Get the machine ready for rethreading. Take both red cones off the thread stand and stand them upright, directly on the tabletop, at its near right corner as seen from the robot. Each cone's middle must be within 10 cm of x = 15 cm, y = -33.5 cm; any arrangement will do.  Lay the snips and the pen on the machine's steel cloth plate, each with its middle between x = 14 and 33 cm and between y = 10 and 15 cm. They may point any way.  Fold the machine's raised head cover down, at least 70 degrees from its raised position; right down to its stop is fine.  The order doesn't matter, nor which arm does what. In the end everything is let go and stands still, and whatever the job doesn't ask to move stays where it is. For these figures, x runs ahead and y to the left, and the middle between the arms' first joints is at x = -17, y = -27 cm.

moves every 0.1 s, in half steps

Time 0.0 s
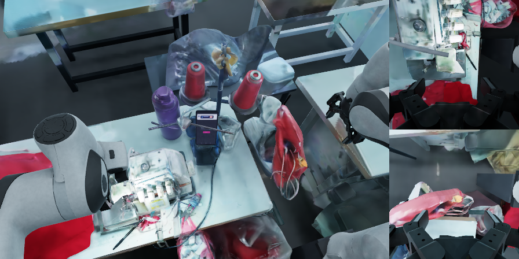C561 R607686352503600500529499404085e638601237 L441687307500600500524500403085e469601193

L491500495507500490460
L482500491513500480460
L474506484520500470460
L479510484520498470460
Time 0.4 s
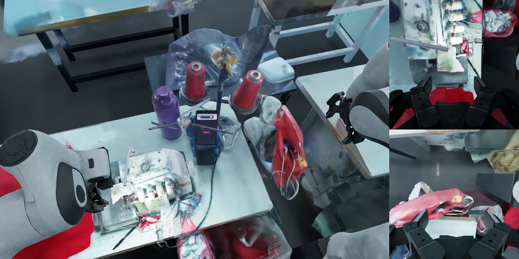C561 R607686352503600500529499404085e638601237 L437687305515598510526506404060e467603188

L490518490520498470460
L498522492520500470460
L513536498519500472460
L525548500518500475462
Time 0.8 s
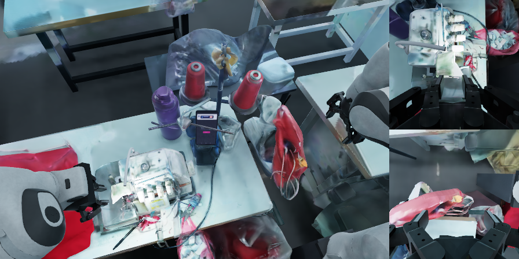C561 R607686352503600500529499404085e638601237 L438693304535591524529514405025e464606183

L528546503511500488471
L520536506505500496479
L513526505503500499488
L510530503
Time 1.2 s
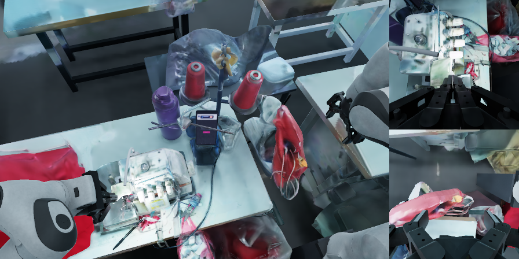C561 R607686352503600500529499404085e638601237 L441700304539588527529516406001e461606183

L504534500
L503534499
L502534501
L500536500
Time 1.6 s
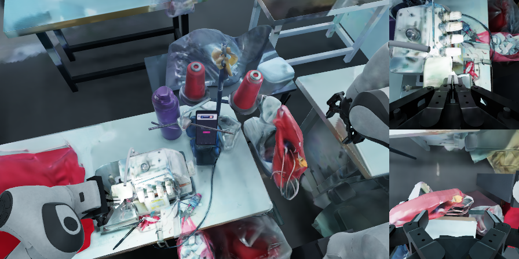C561 R607686352503600500529499404085e638601237 L442707304539588527529516406001e460604186

L500522500
L501518503
L499516506
L499522506e496486529
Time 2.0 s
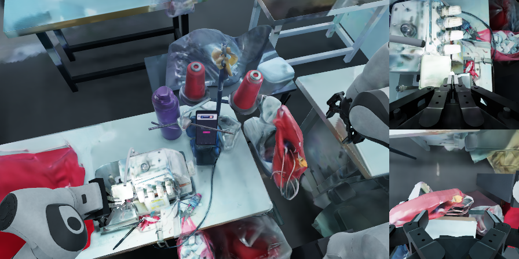C561 R607686352503600500529499404085e638601237 L442711304539588527529516406001e458603188

L500516504e501488523
L499510506
L498510508
L496512512
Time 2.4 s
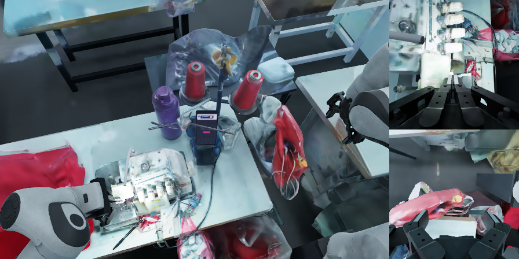C561 R607686352503600500529499404085e638601237 L442713305539588527529516406001e458601192

L497512514
L496508512
L498504508
L498500504
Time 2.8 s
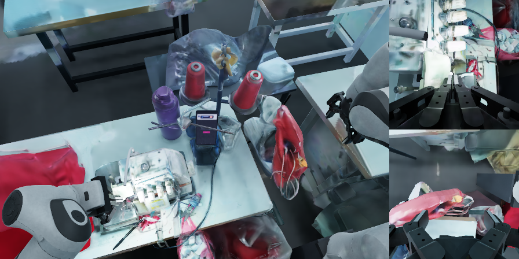C561 R607686352503600500529499404085e638601237 L441715307539588527529516406001e456600195

hold
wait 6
L491498475497500496499
L482496445496498495499
L484496449
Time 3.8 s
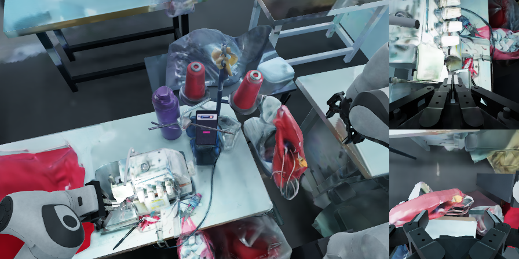C561 R607686352503600500529499404085e638601237 L439714303540588526530514406001e458601193

L479508455496498486499
L471526457488496476499
L464522461491496479499
L468520467499494481499
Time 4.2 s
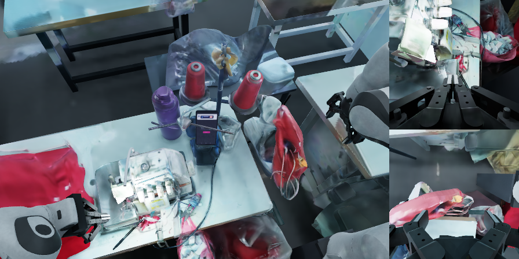C561 R607686352503600500529499404085e638601237 L432717294551583524536506407001e456599196

L474528464502490474499
L473530465502492479499
L476530469503490481514
L484532466505486478510
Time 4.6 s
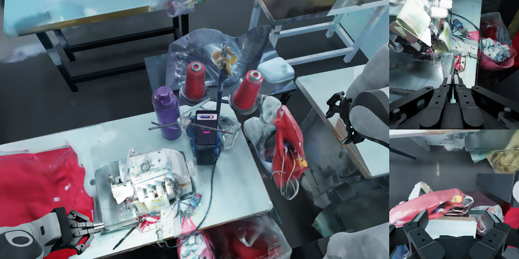C561 R607686352503600500529499404085e638601237 L427723287560573531544502410007e451597203

L482540461506488480508
L491540466504490488513
L503534477505490491513
L503542465505488491510
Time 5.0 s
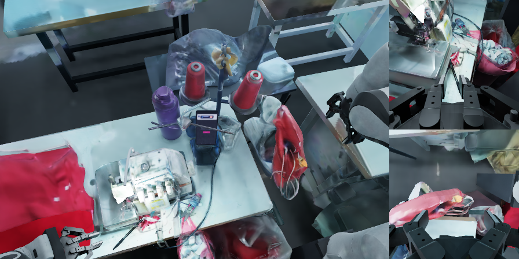C561 R607686352503600500529499404085e638601237 L424732280563567539553500415023e446596212

L503532472504490493500e486496552
L507524490e488496552
L511522497
L512520499501498498500
